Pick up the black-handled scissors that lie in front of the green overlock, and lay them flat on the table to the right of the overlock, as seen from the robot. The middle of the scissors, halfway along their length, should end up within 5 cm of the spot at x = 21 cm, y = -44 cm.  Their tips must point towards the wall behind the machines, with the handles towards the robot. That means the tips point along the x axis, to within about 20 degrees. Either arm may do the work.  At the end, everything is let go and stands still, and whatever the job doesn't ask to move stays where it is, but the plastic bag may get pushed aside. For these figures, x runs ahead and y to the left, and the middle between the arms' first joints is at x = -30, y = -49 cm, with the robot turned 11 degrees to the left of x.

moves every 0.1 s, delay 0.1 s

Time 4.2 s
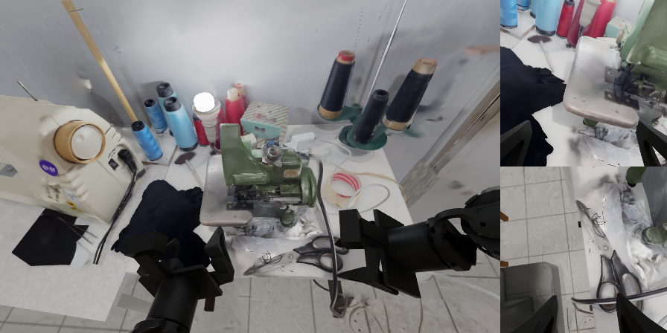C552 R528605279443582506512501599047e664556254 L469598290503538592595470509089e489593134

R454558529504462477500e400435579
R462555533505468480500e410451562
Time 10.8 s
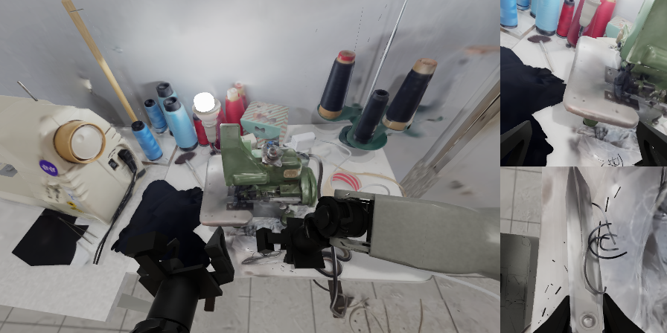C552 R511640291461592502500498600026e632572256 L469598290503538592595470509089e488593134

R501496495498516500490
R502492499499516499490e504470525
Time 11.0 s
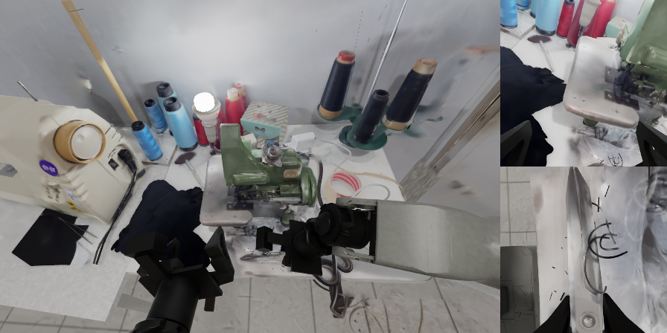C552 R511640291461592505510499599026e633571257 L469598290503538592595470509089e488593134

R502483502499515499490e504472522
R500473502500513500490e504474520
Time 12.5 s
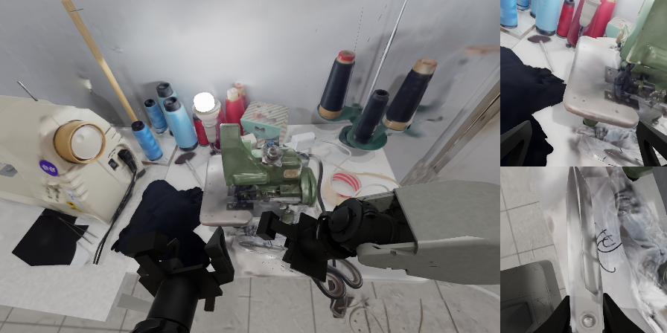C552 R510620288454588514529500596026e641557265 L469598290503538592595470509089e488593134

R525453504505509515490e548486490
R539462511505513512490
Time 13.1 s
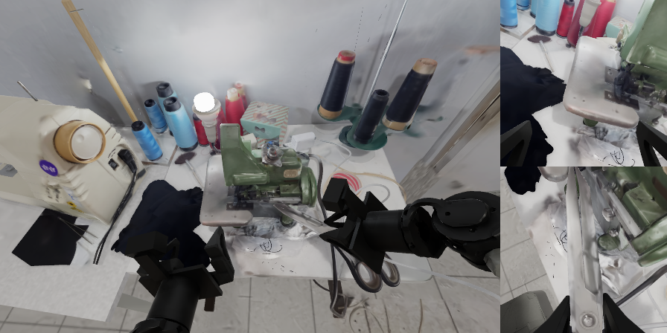C552 R531605293447577535553498585026e665555254 L469598290503538592595470509089e488593134

R521498505500508502490e518495491
R527495512501511502490
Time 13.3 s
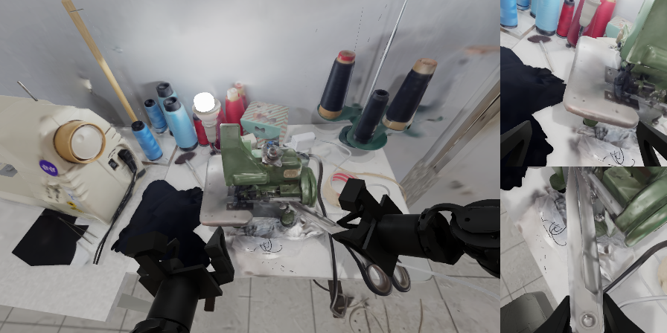C552 R534606292447577536556499583026e669555252 L469598290503538592595470509089e488593134

R534496514502513502490
R539505514501515501490
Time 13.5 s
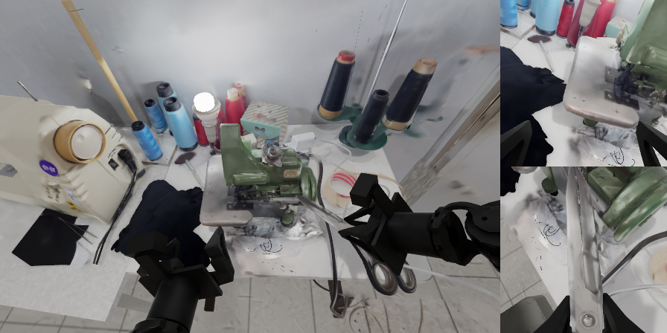C552 R540604296450575543564498577026e672554249 L469598290503538592595470509089e488593134

R537509512499516501490
R525506508499512501490
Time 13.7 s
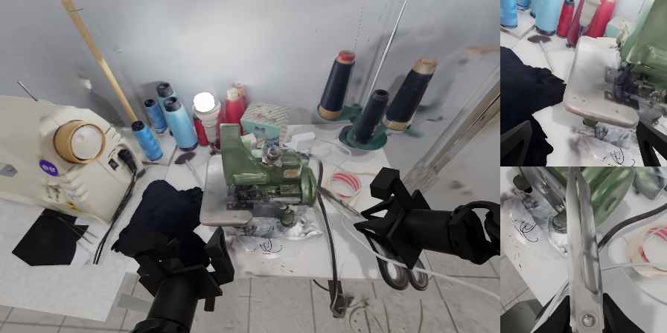C552 R549606298455575548572499569026e676555245 L469598290503538592595470509089e488593134

R524507511499514501490
R526508514498517501490
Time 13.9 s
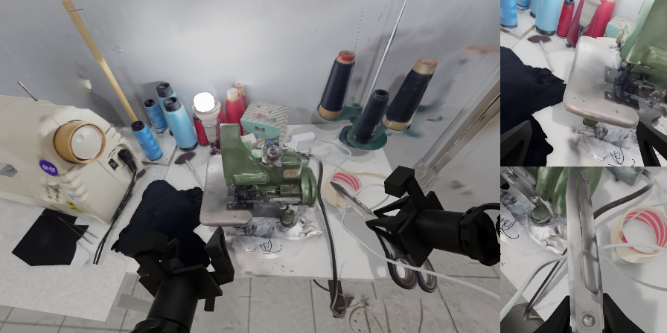C552 R553608300459575552578499563026e678556242 L469598290503538592595470509089e488593134

R518505510499512501490
R519511509498512500490e502511487
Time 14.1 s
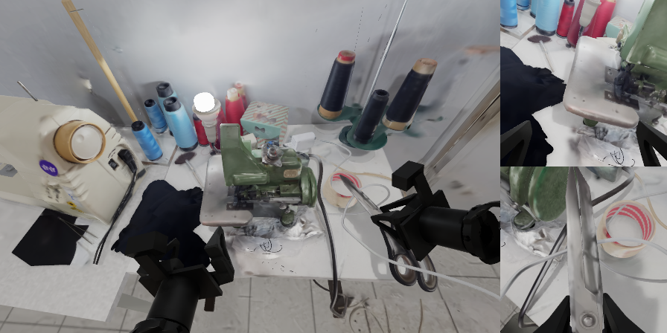C552 R557608302464576555583500555026e679557240 L469598290503538592595470509089e488593134

R523513515498516500490e499515487
R525518517497520499490
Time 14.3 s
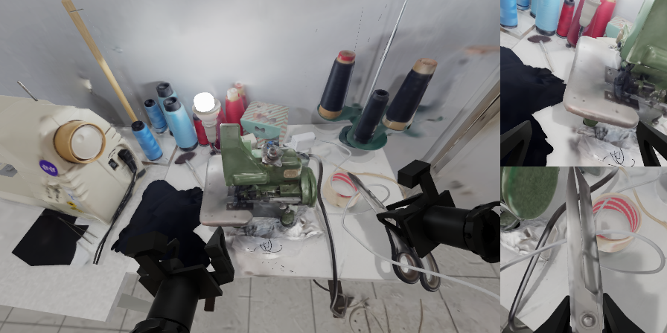C552 R562610305470576558589500545026e679559237 L469598290503538592595470509089e488593134

R522521514496519499490
R519519516496519499490
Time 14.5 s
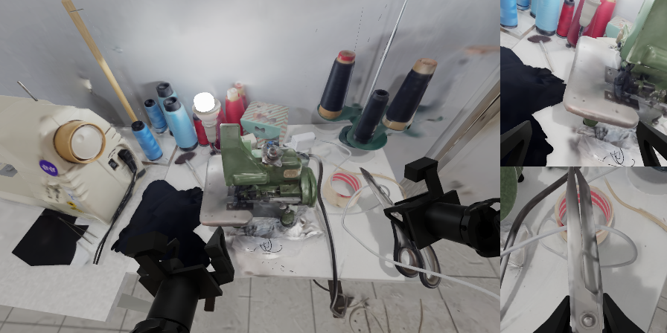C552 R568615308481578559595499532026e679561236 L469598290503538592595470509089e488593134

R517517517497519500490
R524518526497523498490e485396587
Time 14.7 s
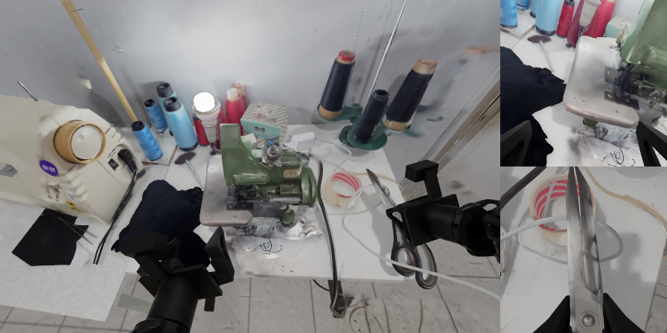C552 R568619306482580557596501528026e678559239 L469598290503538592595470509089e488593134

R535523538496528499490e483407578
R538520540497527498490e484417567
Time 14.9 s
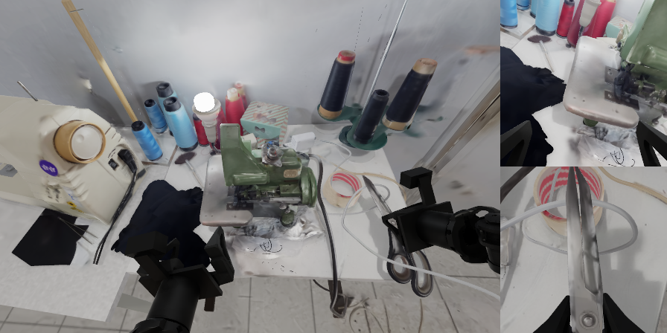C552 R567620306483581556597504525026e677554244 L469598290503538592595470509089e488593134

R539517537498524497490e487428555
R536512533499520497490e489440544
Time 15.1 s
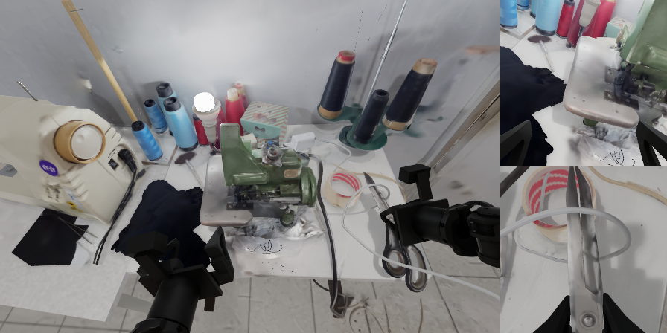C552 R569622309486582556598504518026e676548250 L469598290503538592595470509089e488593134

R530506528500516497490e491452533
R523499525502512498490e494464524
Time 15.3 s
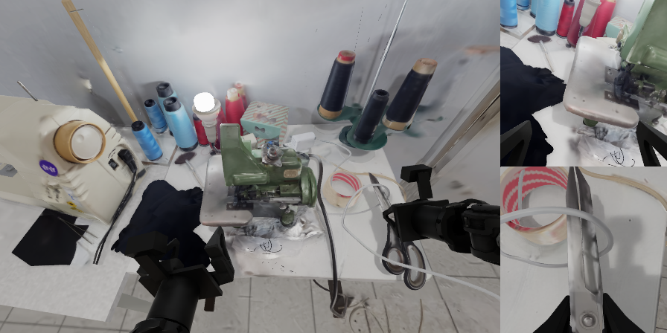C552 R573626310492583555599503510026e675542254 L469598290503538592595470509089e488593134

R513494520503507498490e496477515
R502491513502502500490
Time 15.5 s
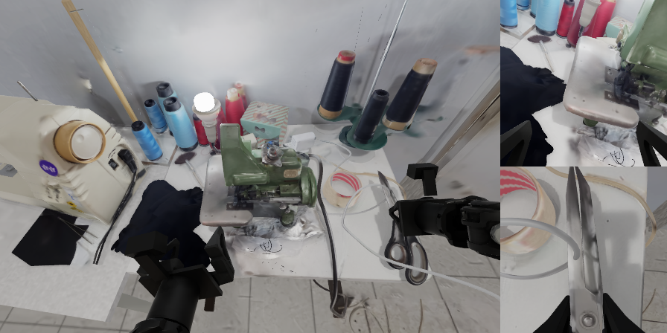C552 R578626314497583556600501503026e675537257 L469598290503538592595470509089e488593134

R496494505
R497499499
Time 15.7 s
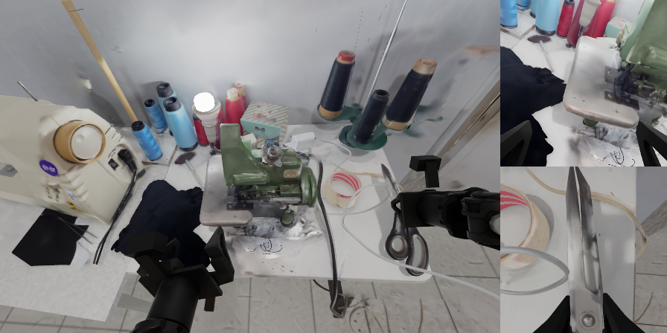C552 R578624316497582557600501503026e675536258 L469598290503538592595470509089e488593134

R498500499
hold
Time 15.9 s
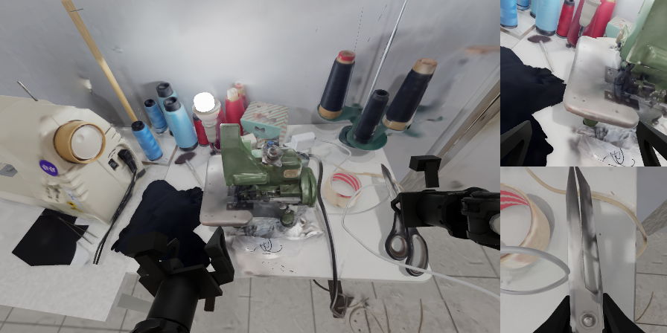C552 R578624316497582557600501503026e675536258 L469598290503538592595470509089e488593134

hold
R500508501498501499490
R501517503496502499490
R502522504495503499490
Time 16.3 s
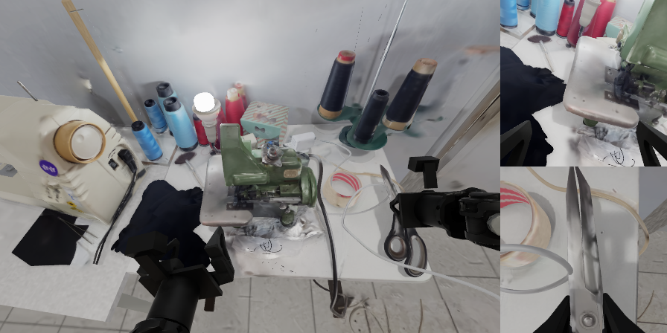C552 R578627316498584555600501502026e674537258 L469598290503538592595470509089e488593134

R502520503496502499490e495519495
R501516503497502499490e496519493
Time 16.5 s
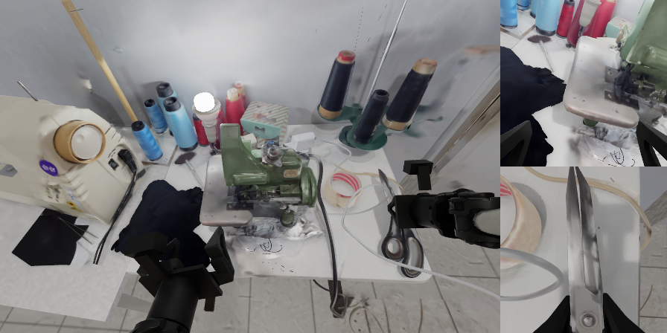C552 R578631317499585552600500501026e672540258 L469598290503538592595470509089e488593134

R501515501497502499490
R502514499497501499490
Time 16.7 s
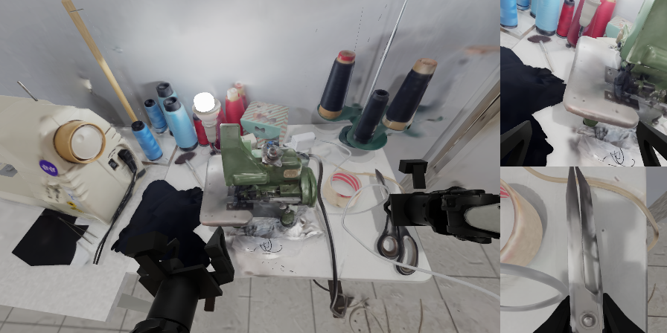C552 R578633317500586551600501499026e671543257 L469598290503538592595470509089e488593134

R502509502498501499490
R502508502
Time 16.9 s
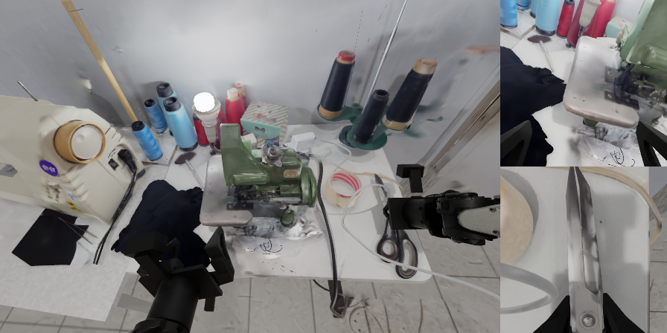C552 R578636316501587549600500499026e671543257 L469598290503538592595470509089e488593134

R501507502498501499490e498509496
R502507503e498510496
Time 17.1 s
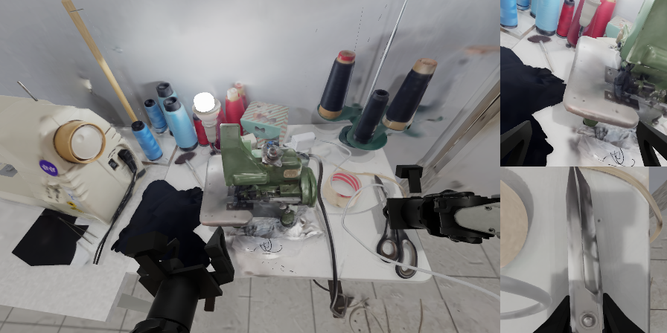C552 R578637317501588548600499498026e670544257 L469598290503538592595470509089e488593134

R501508501498501500490
R502506500
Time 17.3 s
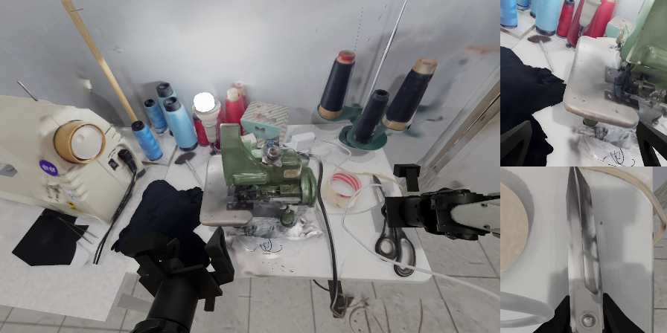C552 R578638318501588547600500498026e670546257 L469598290503538592595470509089e488593134

R502504500
R502502500
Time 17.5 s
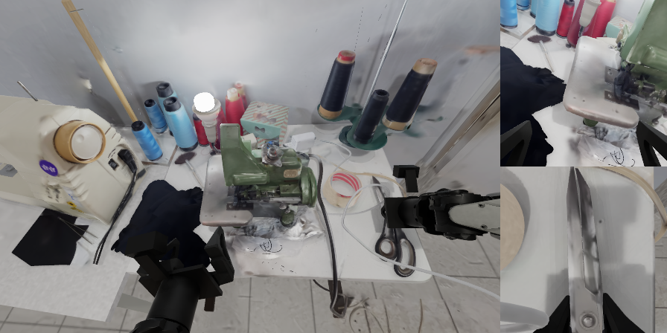C552 R578638318502588547600499498026e670546257 L469598290503538592595470509089e488593134

R502501500
R502501500
R501501500
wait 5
R500500500500500500525
R501500500500500500525
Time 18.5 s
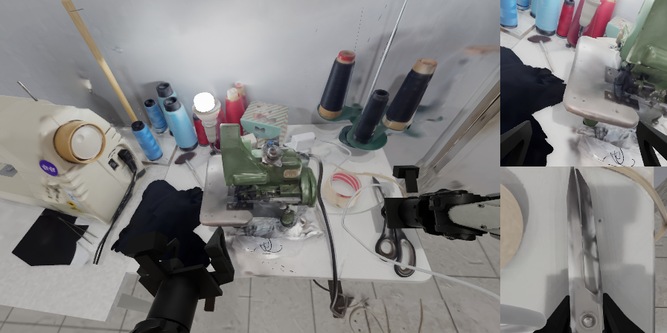C552 R578638317502588547600499498027e670546257 L469598290503538592595470509089e488593134

R500500500501500500522
R500500500500500500505
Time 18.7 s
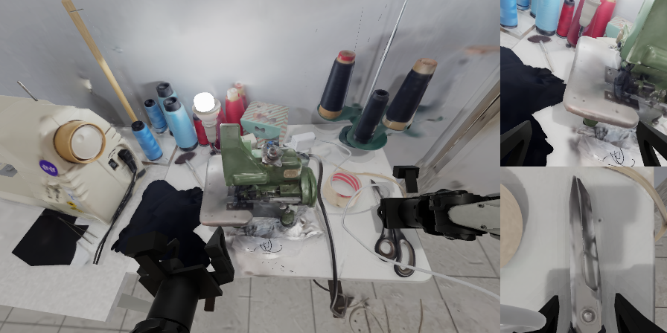C552 R578638317502588547600499498049e670546257 L469598290503538592595470509089e488593134

hold
hold
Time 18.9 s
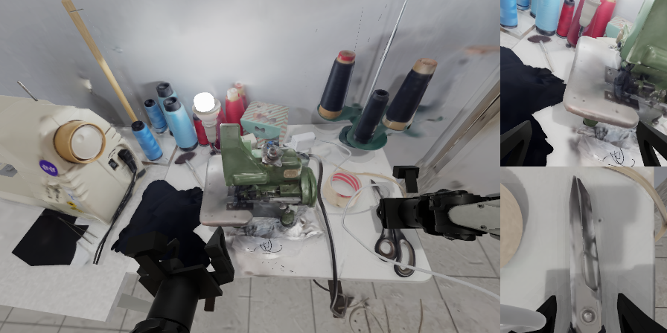C552 R578639317502588547600499498049e670546257 L469598290503538592595470509089e488593134

hold
R501491500501499500500
R501481500501497500500
R502466498503493500500
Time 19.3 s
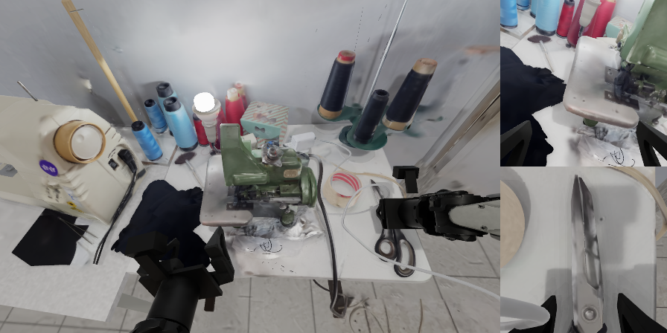C552 R577636316500588547600500500049e671545257 L469598290503538592595470509089e488593134

R507456499505491500500
R510454495506490501500
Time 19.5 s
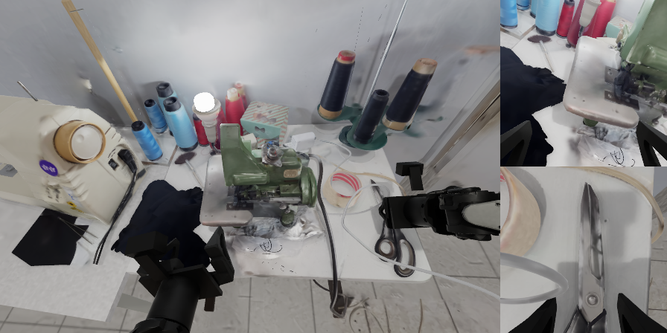C552 R578628316497587549600500506049e674541256 L469598290503538592595470509089e488593134

R512457491507490501500e532496474
R510467490506492501500e528508471
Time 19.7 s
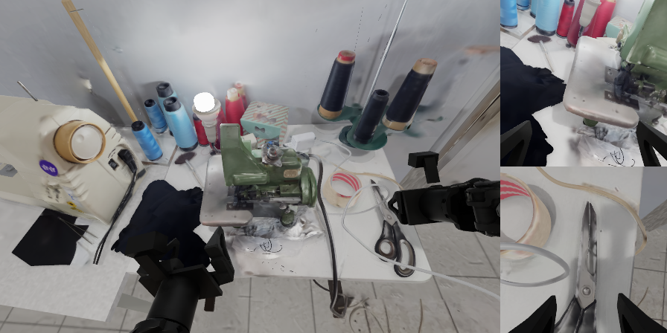C552 R579619315493584554599499514049e679538253 L469598290503538592595470509089e488593134

R509480487504494501500e522512472
R508496487500497499500
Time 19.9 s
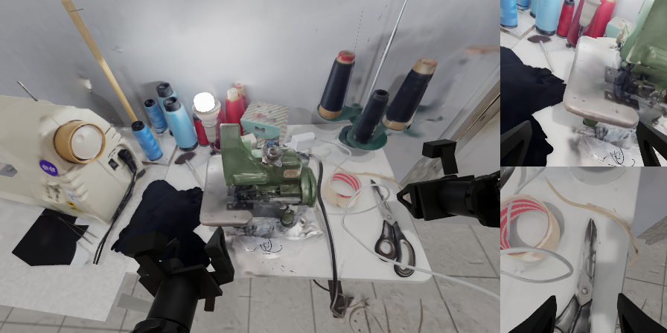C552 R580612314489581557598500518049e684539248 L469598290503538592595470509089e488593134

R504503492
hold
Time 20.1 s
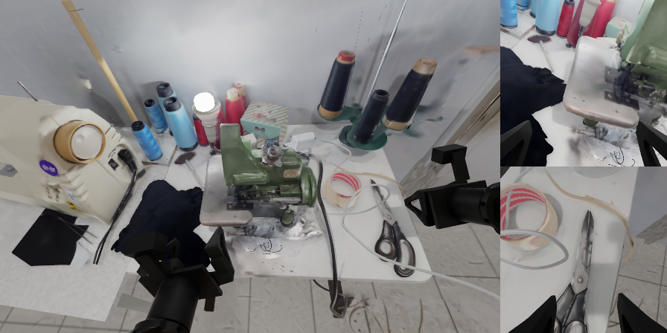C552 R582614311490583556598499518049e685540246 L469598290503538592595470509089e488593134

hold
hold
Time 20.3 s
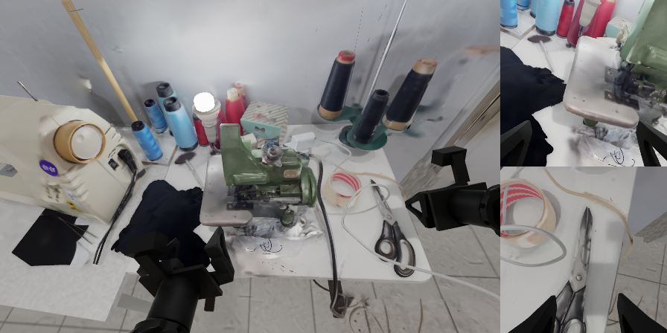C552 R582614311490583556598499519049e685540246 L469598290503538592595470509089e488593134

hold
hold
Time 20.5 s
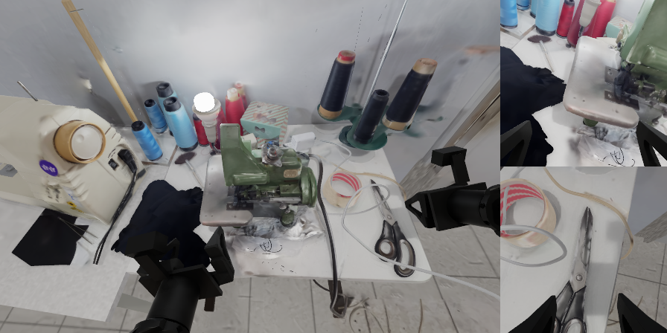C552 R582614311490583556598499519049e685540246 L469598290503538592595470509089e488593134

hold
hold
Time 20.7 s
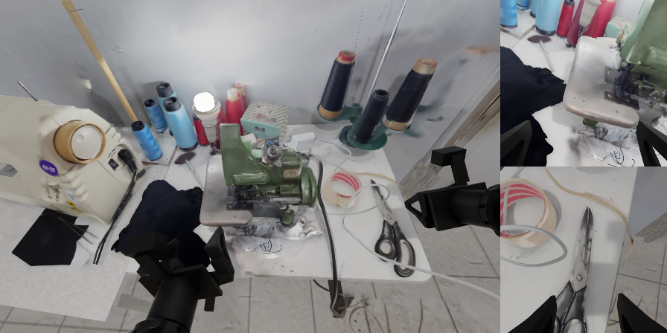C552 R582614311490583556598499519049e685540246 L469598290503538592595470509089e488593134

hold
hold
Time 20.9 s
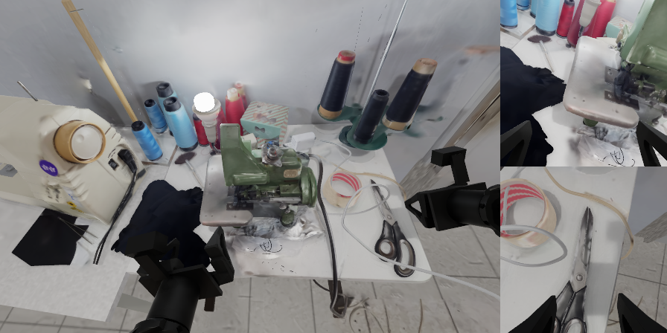C552 R582614311490583556598499519049e685540246 L469598290503538592595470509089e488593134

hold
hold
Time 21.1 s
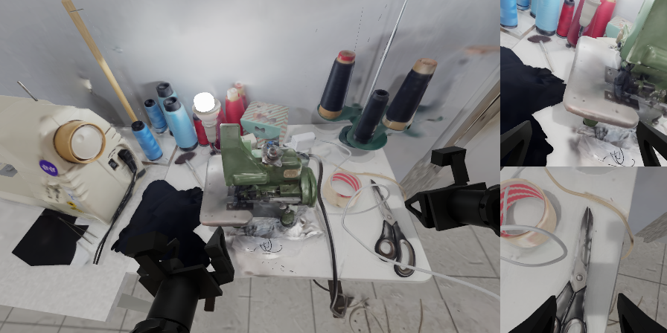C552 R582614311490583556598499519049e685540246 L469598290503538592595470509089e488593134

hold
hold
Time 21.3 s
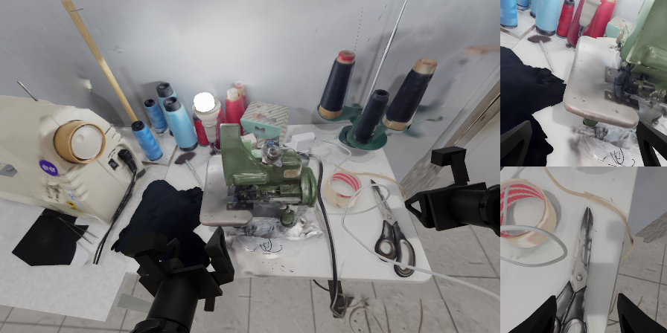C552 R582614311490583556598499519049e685540246 L469598290503538592595470509089e488593134

done
